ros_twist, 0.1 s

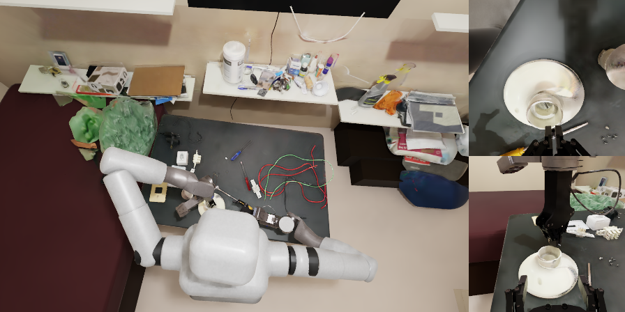R 194 -15 100, 22 95 -21, 97 -23 0, 70. L 232 97 88, 1 -1 -100, 80 60 0, 4. Camera 25 -13 1238, 36 1 -93, 6 -100 2

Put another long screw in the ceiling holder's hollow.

right_twist: {linear: {x: 0.000, y: 0.000, z: 0.000}, angular: {x: 0.00, y: 0.00, z: 0.00}}
right_gripper: {position: 0.070}
left_twist: {linear: {x: -0.021, y: -0.009, z: -0.009}, angular: {x: -0.02, y: 0.02, z: 0.01}}
left_gripper: {position: 0.000}
